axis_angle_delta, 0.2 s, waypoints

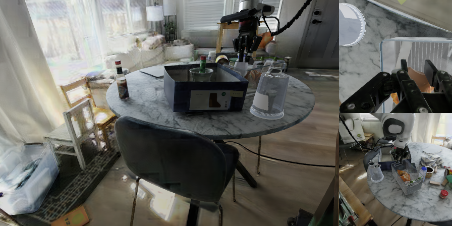R 530 -210 156, -9 19 -98, 91 -38 -16, 31. Camera 258 610 336, 58 -66 -47, -77 -64 -5

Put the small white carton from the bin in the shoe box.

position: 0.7 0.0 -4.8; rotation: 0.06 0.57 -0.82 7.2; gripper: 3.2
